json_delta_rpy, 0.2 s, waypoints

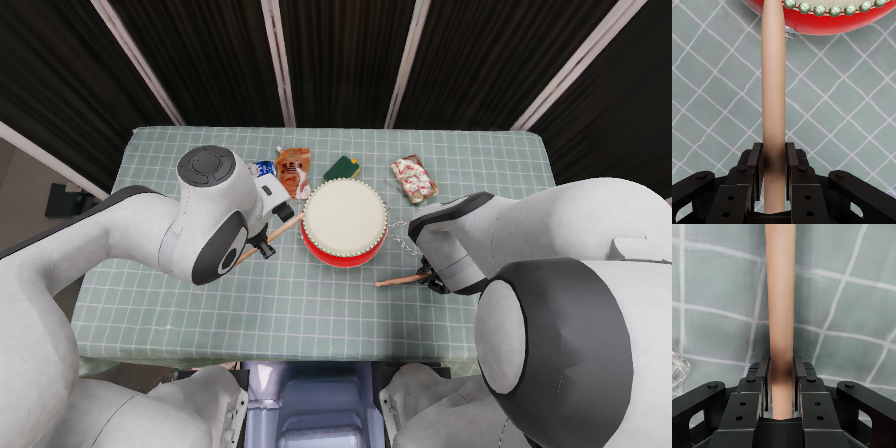R 289 -294 22, -5 26 -96, -99 -16 1, 14. L 332 117 195, 2 2 -100, -78 -62 -3, 14. Camera 120 -47 847, 36 -1 -93, -1 -100 1

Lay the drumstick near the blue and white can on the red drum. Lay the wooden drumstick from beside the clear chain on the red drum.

{"right": {"position": {"x": 4.6, "y": 7.4, "z": 49.9}, "rotation": {"roll": 0.1, "pitch": 0.2, "yaw": -3.3}, "grip": 0.00}, "left": {"position": {"x": 12.9, "y": -1.7, "z": 1.3}, "rotation": {"roll": -1.4, "pitch": 0.3, "yaw": 14.1}, "grip": 0.00}}
